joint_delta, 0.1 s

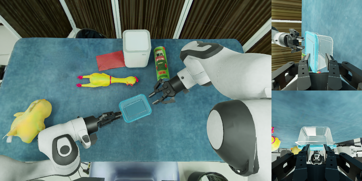R joints 5 34 -8 -115 54 99 -19, 467 -85 80, -40 77 -50, -89 -46 0, 30. L joints -84 -81 131 -166 24 190 146, 376 90 69, 43 -84 -34, -16 30 -94, 34. Camera 193 3 840, 38 1 -93, 4 -100 1

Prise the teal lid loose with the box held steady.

R508486505483506513505501 L498502500502500499501499
